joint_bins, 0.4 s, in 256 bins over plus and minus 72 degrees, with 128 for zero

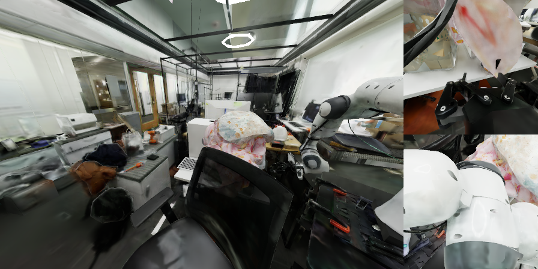R joints -52 79 -7 -90 110 113 13, 463 -387 74, 89 19 -42, 21 -98 0, 89. Camera 271 609 684, 69 -64 -35, -68 -74 1

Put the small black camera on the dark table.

129 129 134 125 143 134 122 131
